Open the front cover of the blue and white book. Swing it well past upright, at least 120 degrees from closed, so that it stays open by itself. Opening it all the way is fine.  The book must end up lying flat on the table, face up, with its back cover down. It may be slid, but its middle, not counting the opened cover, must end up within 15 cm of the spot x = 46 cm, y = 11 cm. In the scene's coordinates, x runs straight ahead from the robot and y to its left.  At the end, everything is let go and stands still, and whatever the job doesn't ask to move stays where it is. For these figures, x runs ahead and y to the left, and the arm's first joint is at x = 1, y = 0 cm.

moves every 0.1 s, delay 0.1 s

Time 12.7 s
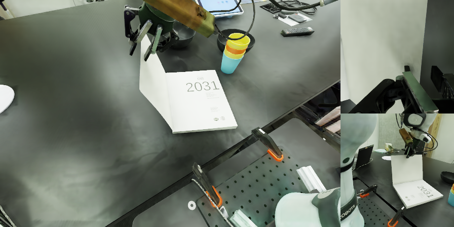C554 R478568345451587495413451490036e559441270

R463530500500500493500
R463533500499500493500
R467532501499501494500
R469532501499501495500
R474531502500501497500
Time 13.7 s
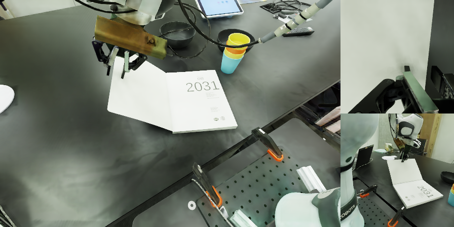C554 R460584344461592496409460489036e541449278

R492493500
R494492499
R496494497
R498497496
R499498495
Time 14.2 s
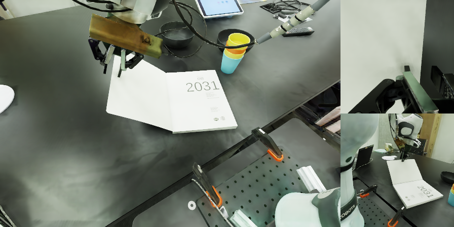C554 R458583345460591497409460489036e540450278

R500499495
R500499495
R500499496
R501499496
R502499497
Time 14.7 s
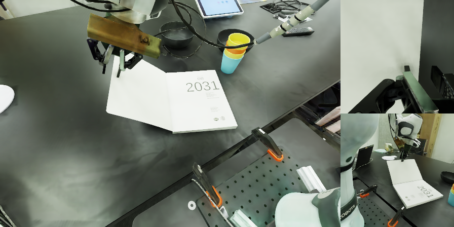C554 R458583345460591497409460490036e540450278

R502499498
R502500498
hold
hold
hold
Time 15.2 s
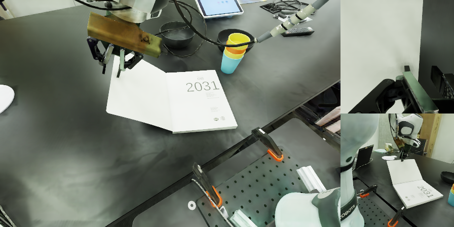C554 R458583344460591496409460490036e541449278

hold
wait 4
R506478501500500500540
R512457502500500500540
R516437502500500500540
R519426500499500501540
